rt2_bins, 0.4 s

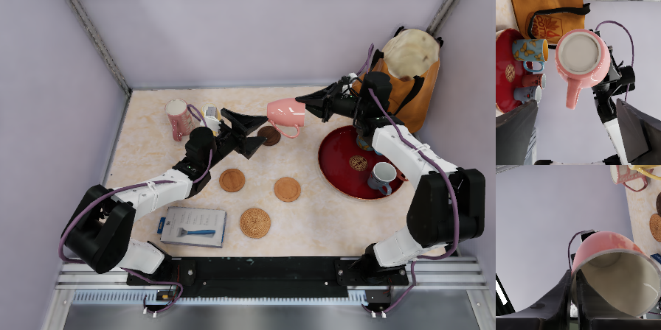R 406 -103 296, 52 84 -15, -28 0 -96, 6. L 343 5 253, 72 -70 -3, 2 -3 100, 86. Camera -107 17 855, 49 4 -87, 1 -100 -4

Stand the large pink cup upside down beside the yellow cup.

0 128 128 127 128 129 128 255 128 128 128 128 128 128 0
